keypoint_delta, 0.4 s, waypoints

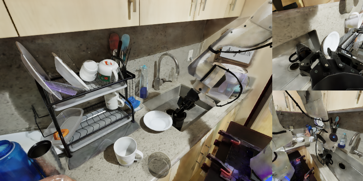R 261 543 644, -56 82 -11, -78 -57 -25, 31. Camera 790, -1 52 86, 100 2 0

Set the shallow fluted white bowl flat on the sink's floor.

R484512505495497492488487500
